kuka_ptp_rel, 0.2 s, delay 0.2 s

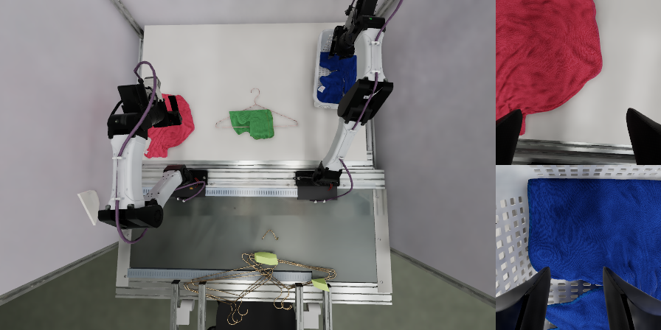R joints -7 139 131 -55 0 -1, 550 -374 86, 46 -6 -89, -11 -99 1, 42. L joints 4 60 58 -56 -1 -1, 232 325 176, 52 4 -85, 8 -100 0, 84. Camera -6 -6 853, 8 3 -100, 1 -100 -3

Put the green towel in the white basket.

R: PTP_REL {A1 2.79, A2 -8.17, A3 -8.61, A4 -0.64, A5 -1.49, A6 2.18}
R: GRIP(52.0)
